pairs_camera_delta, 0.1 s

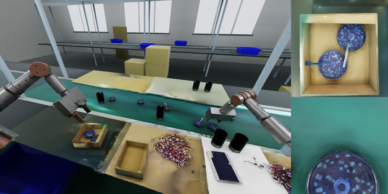R 482 164 846, 5 53 85, 99 8 -11, 71. L -337 100 656, 42 79 45, -6 52 -85, 71. Base. Camera 618, 0 -85 -52

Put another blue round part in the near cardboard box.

R: position x=+1 y=+7 z=+7 rotation rx=+0.5 ry=-0.3 rz=+0.3 grip=+1 | L: rotation rx=+0.0 ry=-0.1 rz=+0.0 grip=+1
